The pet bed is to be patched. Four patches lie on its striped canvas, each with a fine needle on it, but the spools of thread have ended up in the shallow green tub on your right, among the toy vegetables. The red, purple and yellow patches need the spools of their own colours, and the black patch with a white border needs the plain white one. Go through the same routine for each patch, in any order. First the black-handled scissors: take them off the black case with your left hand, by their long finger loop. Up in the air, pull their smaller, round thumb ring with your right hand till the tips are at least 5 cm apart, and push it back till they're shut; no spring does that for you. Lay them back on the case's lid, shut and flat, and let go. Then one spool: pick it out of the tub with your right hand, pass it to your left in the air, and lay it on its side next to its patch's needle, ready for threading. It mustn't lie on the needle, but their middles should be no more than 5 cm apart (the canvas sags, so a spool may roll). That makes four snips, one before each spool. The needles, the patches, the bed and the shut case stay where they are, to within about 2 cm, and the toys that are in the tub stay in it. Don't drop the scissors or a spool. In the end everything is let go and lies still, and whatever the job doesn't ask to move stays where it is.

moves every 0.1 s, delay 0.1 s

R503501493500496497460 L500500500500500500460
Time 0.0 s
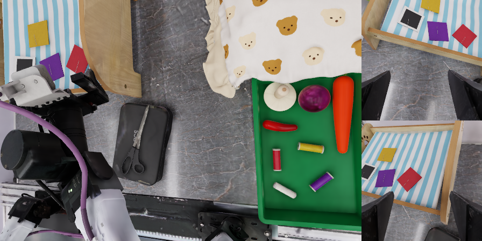C573 R411600278464523590592524531087 L337603246487541590595481523086

R507501485501493494460 L500500500500500500460
R512502473501488489460 L500500500500500500460
R517496464503484486481 L500500500500500500473
R519489459505480485485 L512505497497503501477
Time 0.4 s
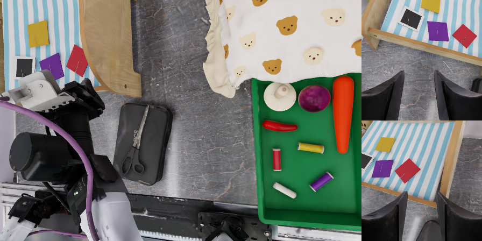C573 R413604274460528587591518536039 L337603246487541590595481523038

R519489456506478484495 L523510494493506502488
R518496459505479483500 L534516491490508503500
R516502462503480482500 L536518489487507504500
R513505468502482483500 L530516490488504504500
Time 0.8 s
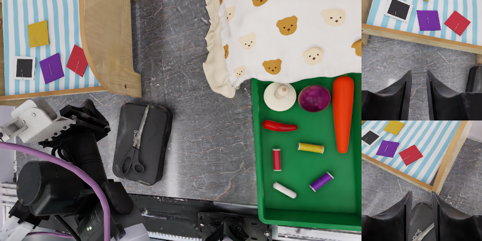C573 R418601261448530580585505553030 L346607244496547588598484513021

R513507469502483484500 L528512490489502504500
R514507469502484485500 L527508490490502504500
R515506468502484485500 L531507490491503504500
R514504468503484485500 L533508490490503503500
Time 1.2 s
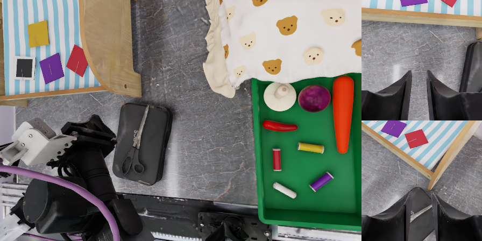C573 R422602254442537572577495564030 L357614241502559581599489505021

R514504468503483485500 L533509490490503503500
R514505467502483485500 L533509490490503503500
R514507466502483485500 L534508491490504503500
R513507465502483485500 L535508491490505503500
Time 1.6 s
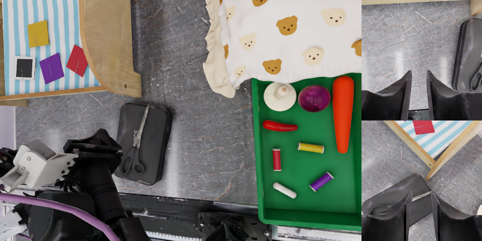C573 R427602244437544564565484575030 L371620236507571570600495495021

R513505466502483486500 L536509491490506503500
R514505466502483486500 L538509490490507502500
R514503467502483486500 L541509489489508501500
R514501467502483486500 L542510488488508501500
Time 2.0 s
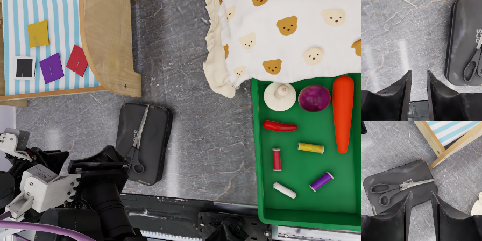C573 R430604235435552555551477583030 L383626233508580560599500487021

R514499467503483487500 L543511488488508501500
R514495468503483488500 L543512487488508501500
R514493468504483488500 L542513487489508501500
R515492466504481487500 L541515488490507501500
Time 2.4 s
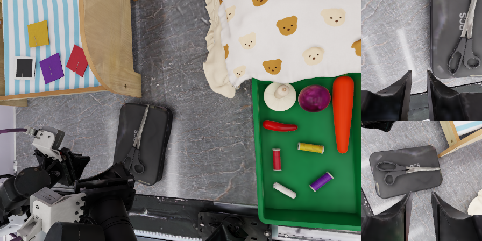C573 R434607225435562545534471589030 L396632230510587548597502477021

R515494465504481487500 L537516489491506501500
R515495469503483488500 L531513491494504500500
R515496472503485489500 L524510494497502498500
R514495475502487490500 L519506497499501497500
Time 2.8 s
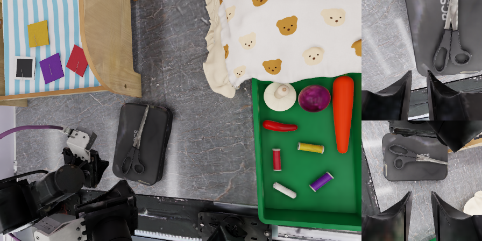C573 R438607216437569535515466593030 L405640226509592539595504470021

R512495478502488491500 L516504500500500496500
R512494482503490493500 L513505501
R510494488503493495500 L511504500
R508493491503495496500 L507504500
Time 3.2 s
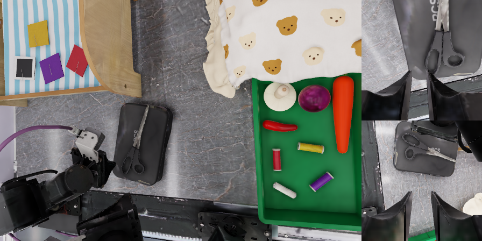C573 R440607210439574528502466594030 L409642226511592538595502469021

R507492492503496497500 L505504499
R506492492503495497500 L503504499
R506492492503495497500 L501506499
R506492493503495497500 L500507498
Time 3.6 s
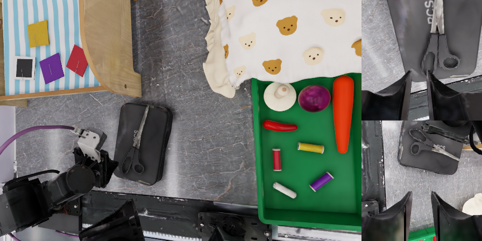C573 R442608206441577524495466594030 L411643226513591538595500469021

R505491494503496498500 L499507498
R504491497503498499500 L499506498
R503492500 L500504498
R502491501 L499504498
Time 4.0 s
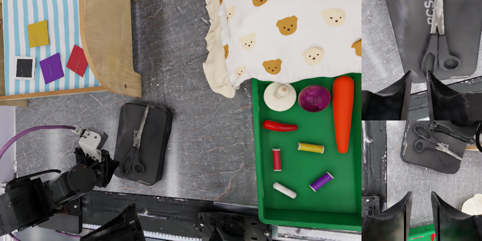C573 R443608204443579523490466594030 L411643226513591538595500469021

R501491501 L499504498
R501491501 L499503498
R500492501 L499502498
R501495501
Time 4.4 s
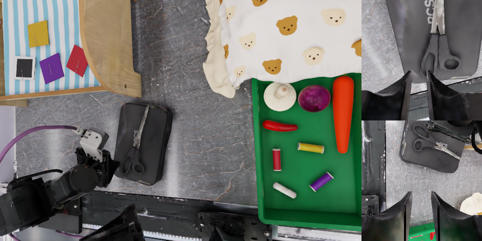C573 R444607204443579524490465593030 L411644226512592538595500470021

R501498500
hold
hold
hold
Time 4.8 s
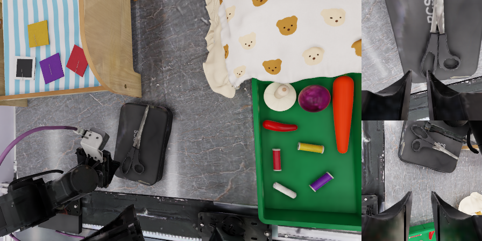C573 R444606204443578525490464593030 L411644225512592538595500470021

hold
L500504499
L500507497
L501512495
L503515495
L504516497
L504515499
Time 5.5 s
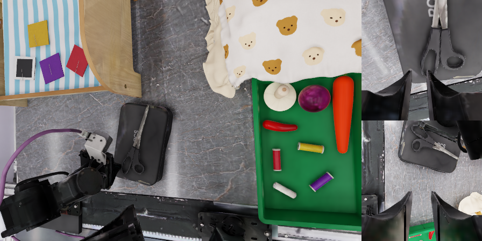C573 R444606204443578525490464593030 L410648223511592537595501469021

L504510502502499499500
L505507503502499498500
L505506504503499498500
L503508504
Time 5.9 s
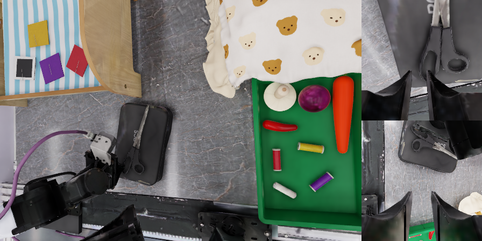C573 R444606204443578525490464593030 L410652222511593536595501469021

L503506504
L503505504
L503505505
L502504505
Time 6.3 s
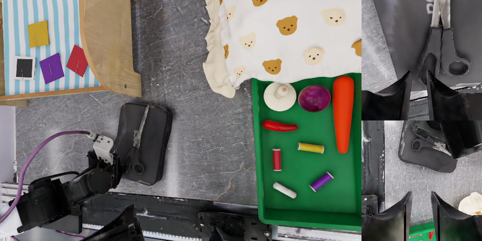C573 R444606204443578525490464593030 L410655222512592537595500469021

L501503504
L502500504
L501499504
L501499504
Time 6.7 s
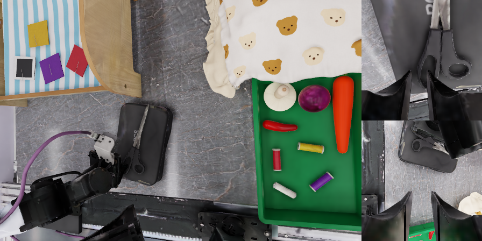C573 R444606204443578525490464593030 L411656222512592537595500469021

L501499504
L501499503
L500499503
L500500502
hold
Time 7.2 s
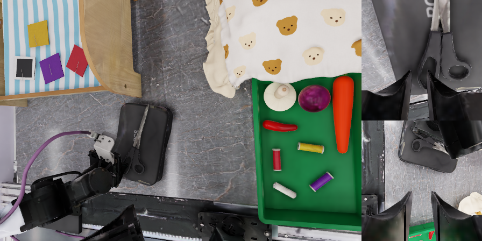C573 R444606204443578525490464593030 L411656223512592538595500470021

hold
hold
hold
L500500500499500500478
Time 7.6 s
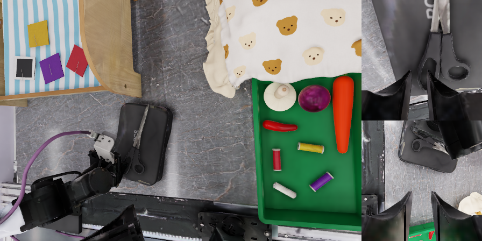C573 R444606204443578525490464593030 L411655223512591539595500470021

L500500500499500500478
L500500500499500500487
L500499500499500500493
L500500499499500500493
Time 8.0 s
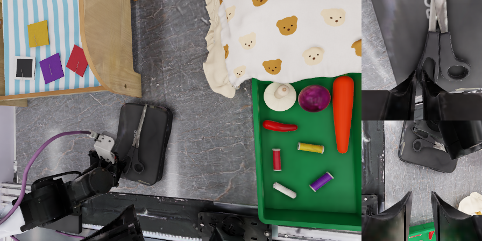C573 R444606204443578525490464593030 L411656223512591539595500470007

L500499499499500500493
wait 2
L500493499
L500486499
L500476499500502500493
L502466500500503498493
L504460502501508494493
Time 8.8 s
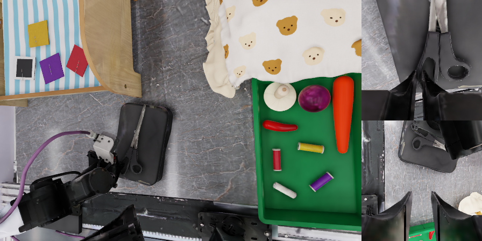C573 R444606204443578525490464593030 L410654222509592537595503470007

L504457504502513491493
R494500500504498500500 L503457505503519488493
R489500500508496499500 L503459507504524487493
R481501501514494498500 L503462506504527486493
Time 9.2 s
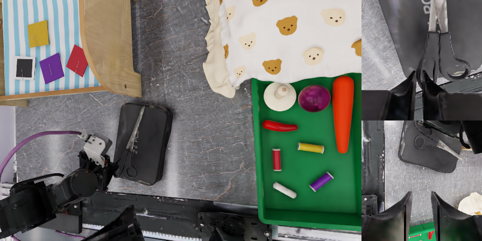C573 R443606203442578525489463592030 L410646223518592536592498461007

R475502504518494497500 L504466505504530485493
R472504507523494496500 L505470504504531485493
R470507509525494495500 L506471503504532485493
R469507510527495495500 L507470503505533484493
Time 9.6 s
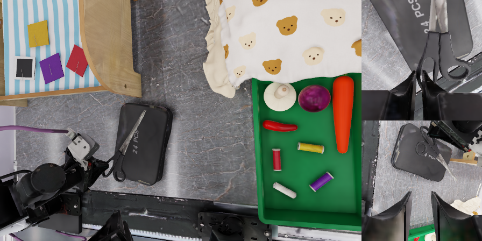C573 R436604201440574530479449583030 L408637225535589530580489442007

R469504511528495496500 L508469502505534483493
R468502511528494497500 L508468502505534482493
R469500511529494498500 L509466501505535481493
R469499511529494498500 L510464500506535481493
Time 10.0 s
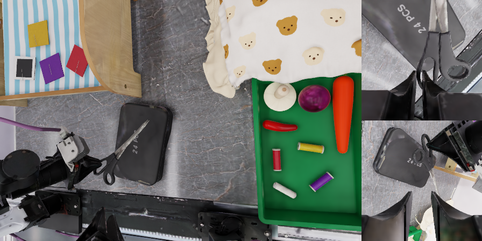C573 R427607202441570541467433567030 L407632227550585519562481424007

R468499510529493497500 L511460500506535480493
R469499509527493497500 L512456500507534479493
R473499508525494498500 L511457499506532480493
R479499507521496498500 L510465497505528483493
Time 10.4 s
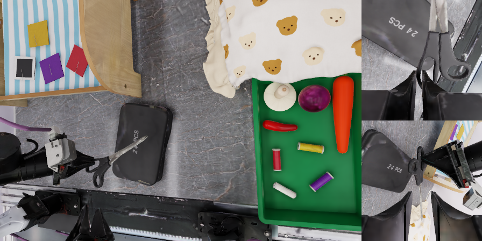C573 R417608203439561551459421545030 L407626229563577506538476411007

R484498506517497499500 L509471495503526485493
R487499506514498499500 L508474494503523486493
R490501506512499499500 L507474495503521487493
R492503505510499498500 L507474495503519487493
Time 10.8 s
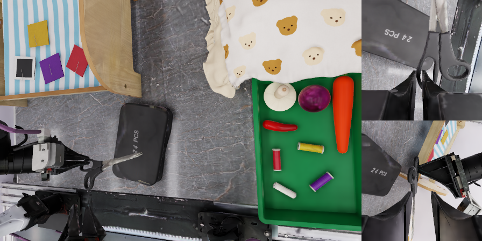C573 R412607204436553555457415531030 L407621229569572494518475405007

R495504504508500498500 L507474495503518487493
R498505503506501498500 L507475496502517487493
R501506503504501498500 L506476495502516488493
R502507503503502498500 L506478495501513489493
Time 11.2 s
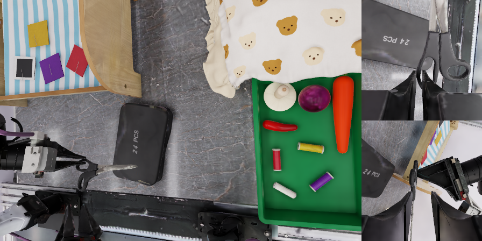C573 R410606204435550557456414526030 L407618230572569486505475403007

R502508504503502498500 L506481494501510490493
R502508504502502498500 L506483494501507491493
R502507503502501498500 L507484495501506491493
R501503502 L507484496501505492493
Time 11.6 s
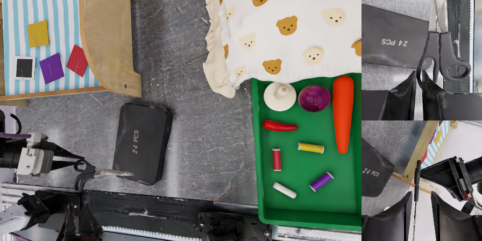C573 R410607204436550558455414524030 L407617229572567482499476403007

R501501502 L507484496500504492493
L507485497500503492493
L505489497500503494493
L503493498500502496493
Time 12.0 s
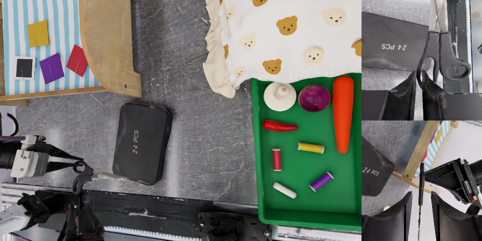C573 R410608205436550559455414524030 L408615229574564481495476403007

L502495499
L501497500
hold
hold
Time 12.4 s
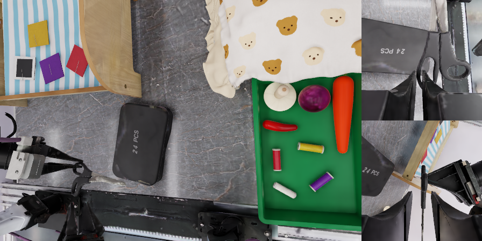C573 R410608205436550559455414524030 L409613228576561479492476403007

hold
R496503507
R492506513
R489508517
R489507512
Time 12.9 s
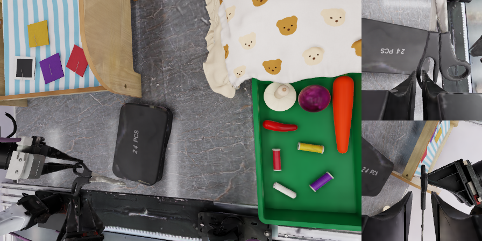C573 R410608206437549560455414523030 L409613228576561479492476403007

R488507508498497500500
R489506506498497501500
R490506507498498501500
R490507507
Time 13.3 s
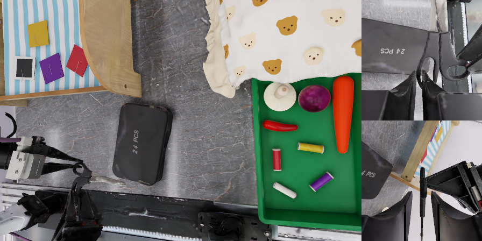C573 R408610211437549560455414524030 L409613228576561479492476403007

R490506505498497500500
R490506506498497500500
R491506506498497500500
R492505504
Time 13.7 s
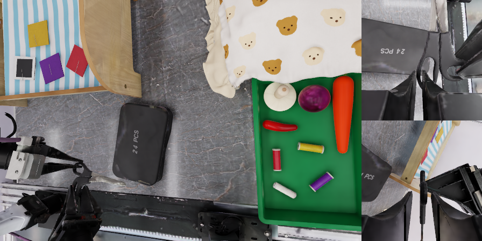C573 R407611213437550560455414524030 L409613228576561479492476403007

R493504501
R494503499
R495503499
R496503499
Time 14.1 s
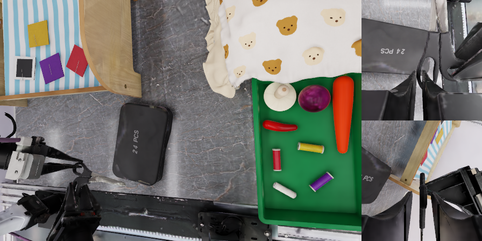C573 R406612214437550559455414524030 L409613228576561479492476403007

R496503499
R497502500
R498501500
hold
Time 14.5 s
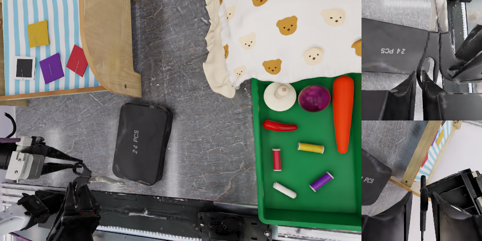C573 R405612214436551558454414525030 L409613228576562479493476403007

hold
R500499500500500500477
R500499500500501500477
R500499500500501500484
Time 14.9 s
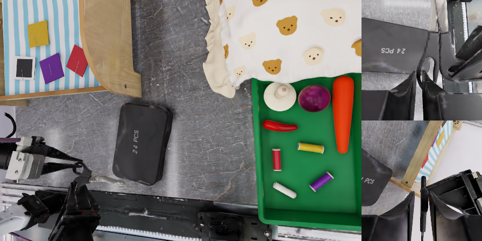C573 R405612214436550557455414525016 L409613229576562479493476403007

hold
hold
hold
hold
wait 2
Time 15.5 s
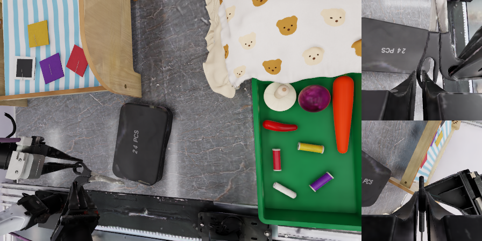C573 R405612214436550558455414524010 L409613229576562479493476403007

hold
R504498494497494501500
R506495487494487503491
R508492481491481504491
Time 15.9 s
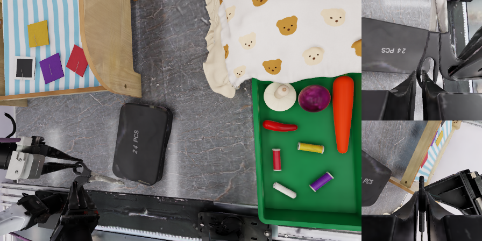C573 R405612214435550557455414525010 L409613229576562479493476403007

R510491477489477506491
R511492477489476506491
R511493478489476506491
R512493479489475506491 L499502500
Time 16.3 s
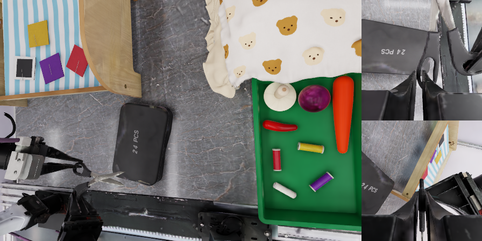C573 R407609208423552537455414526010 L410612228576561479492476403007

R513493479489475506491 L499502500
R509496483493481504491 L498502500
R509497484494482504491 L498502499
R509498485494484503491 L498502499
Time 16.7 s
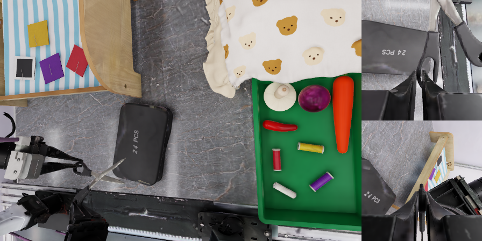C573 R410605204415550517455415527010 L410612229577561479493476403007

R510498485494483504491 L498502499
R507500487496486503491 L498502498
R507501488496487502491 L498502498
R507501489497488502491 L498502499
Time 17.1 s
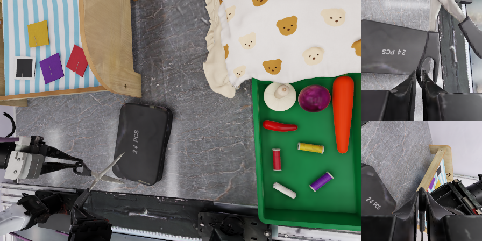C573 R412603202412547504455415527010 L410612229577561479493476403007

R508500488496487503491 L499502499
R509499488496486503491 L499501498
R509500488496487502491 L499501499
R506501490498490502491
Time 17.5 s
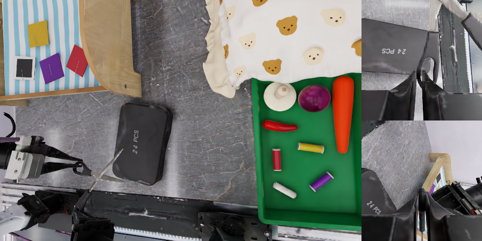C573 R414602201411545495456414527010 L409613229576561480493476403007

R504502491499493501491
R503503492500495500491
R503503493500495500491
R503503494500496500491
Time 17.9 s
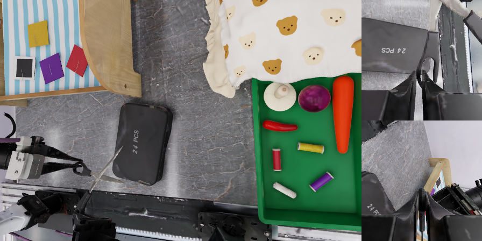C573 R415602200411544490455414526010 L409613229576562479493476403007

R503503494500496500491
R503503495500497500491
R502503496
R502503496
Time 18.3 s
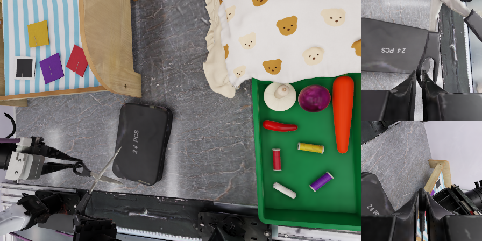C573 R415602200411544489455414525010 L409613229576562479492476403007

R501503497
R501503498
R500503498
R500503499
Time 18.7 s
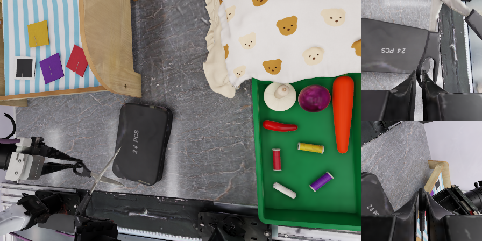C573 R416602199411543488455414524010 L409613228576562479492477403007

R499503499
R499502500
R499502499
R499502500
R499502500
R500502500
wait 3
R494505503503506498491
R489508507506513496491
R485511512509520495491
R484511517511523495491
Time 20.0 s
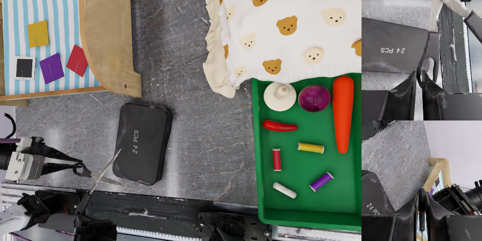C573 R415602199411544492455414524010 L409613228576562479492476403007

R485511521512525495491
R485511523512526495491 L501500502
R487511525512527495491 L501500502
R488510526512527495491 L502500502
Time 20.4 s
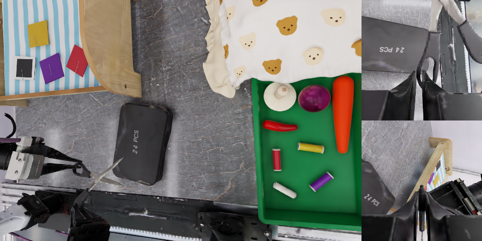C573 R410606202414549514455414523010 L409613228575562478493475403007

R493505521509521497491 L502498502
R496502520508520497491 L503498501
R497501518507518497491 L503497500
R498503515506517497491 L504497499501502498493
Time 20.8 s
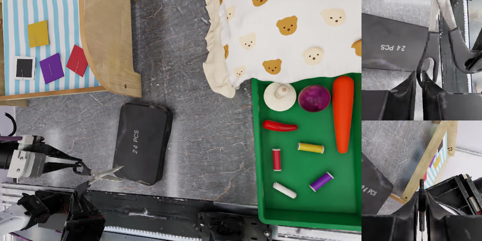C573 R406610209423551537454414523010 L408614229575563480495475403007

R499501512504514498491 L503497499
R500500510504512499491 L503497498
R500500510503512499491 L502498498
R500501511504513499491 L502498498
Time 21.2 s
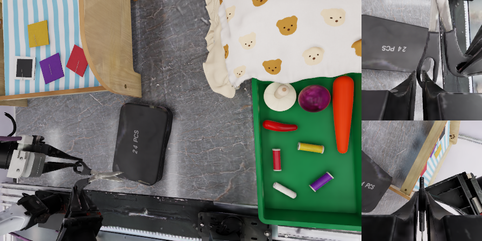C573 R405612212429551548453415522010 L409613229575563480494476403007

R499501512504514499491 L501498498
R500500512504513499491 L501498498
R501499509503510500491 L501498498
R502498506501508501491 L501498499
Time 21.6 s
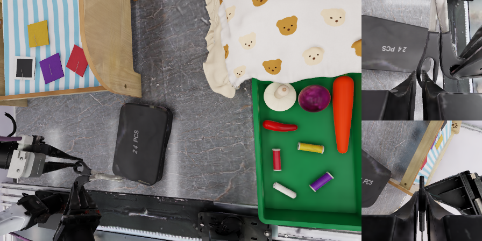C573 R405613214435551556453415523010 L409613229575563480494476403007

R502497504500506501491 L501498498
R502497503500505501491 L500498499
R502497503500505501491 L500498498
R502497503500505501491 L500498499
